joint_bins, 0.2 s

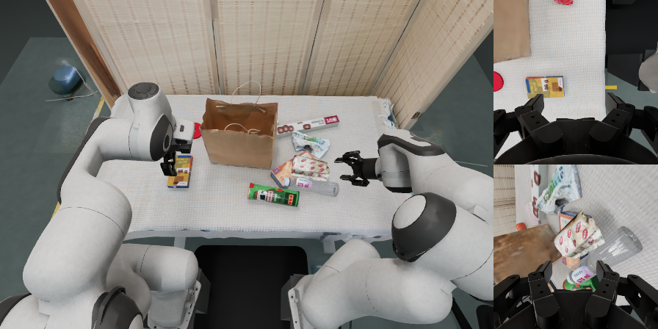R joints 50 -15 -79 -148 46 134 -64, 432 -336 175, 34 63 -70, -58 -44 -68, 62. L joints 0 -42 0 -153 -1 112 44, 333 250 319, 2 -1 -100, -100 -2 -2, 85. Camera -122 -13 1114, 50 3 -86, 8 -100 0

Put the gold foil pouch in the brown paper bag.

186 116 62 142 123 118 104 186 128 128 128 128 128 128 128 255
